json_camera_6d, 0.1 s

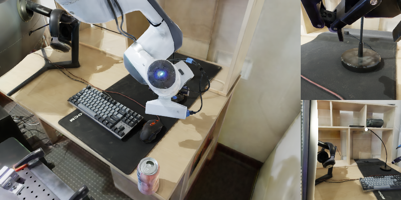R 80 -35 818, 16 8 98, 97 16 -17, 88. Camera 616, -1 -76 -65
{"arm": {"position": [0.080, -0.035, 0.818], "rotation": [0.167, -0.984, 0.056, 0.974, 0.155, -0.167], "gripper": 0.088}}

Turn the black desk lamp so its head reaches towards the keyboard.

{"arm": {"position": [0.087, -0.038, 0.817], "rotation": [0.160, -0.986, 0.049, 0.972, 0.149, -0.182], "gripper": 0.088}}
